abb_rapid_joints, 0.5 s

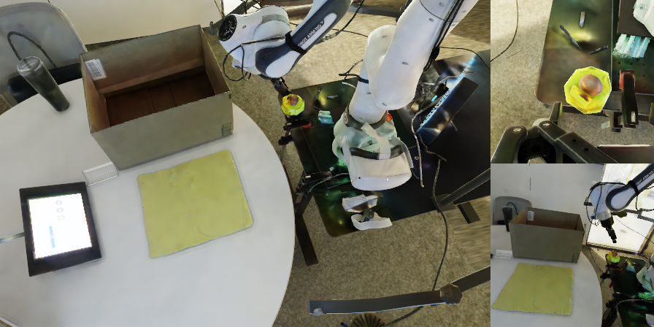R joints -15 -12 -5 -152 -18 110 -18, 231 -157 241, -55 -10 -83, -14 99 -2, 86. Camera 508 537 1062, -9 -45 -89, -98 20 0
MoveAbsJ [-15.4,-11.8,-5.1,-151.9,-18.2,109.5,-17.9], vmax, fine, tool0;
g_MoveTo 85.8;

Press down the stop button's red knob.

MoveAbsJ [-14.3,-10.6,-5.2,-150.1,-15.8,107.1,-18.5], vmax, fine, tool0;
g_MoveTo 86.4;
